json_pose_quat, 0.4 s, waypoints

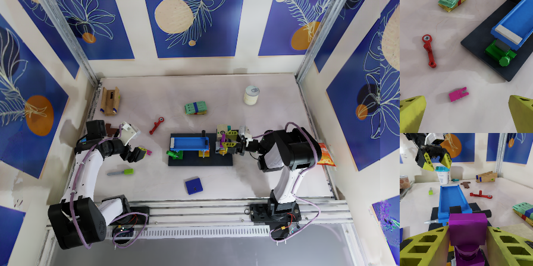R 280 -115 122, 26 96 0, 96 -26 -1, 34. L 260 249 142, 47 -55 -69, -75 -66 1, 85. Camera -169 -15 949, 51 1 -86, -2 -100 -2
{"right": {"position": [0.280, -0.115, 0.122], "rotation": [0.431, -0.565, -0.427, -0.559], "gripper": 0.034}, "left": {"position": [0.260, 0.249, 0.142], "rotation": [0.168, 0.838, -0.379, 0.354], "gripper": 0.085}}

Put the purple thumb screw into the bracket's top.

{"right": {"position": [0.277, -0.114, 0.106], "rotation": [0.434, -0.611, -0.427, -0.506], "gripper": 0.048}, "left": {"position": [0.261, 0.248, 0.142]}}
